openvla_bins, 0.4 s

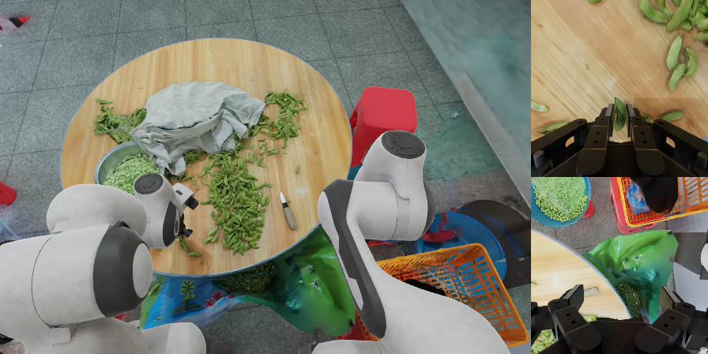R 222 109 812, 0 50 87, -4 86 -50, 85. L -279 179 1065, 1 50 86, 82 49 -29, 15. Camera 1063, -1 -50 -87

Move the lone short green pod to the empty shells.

128 128 128 128 128 128 255 98 135 130 128 135 140 43
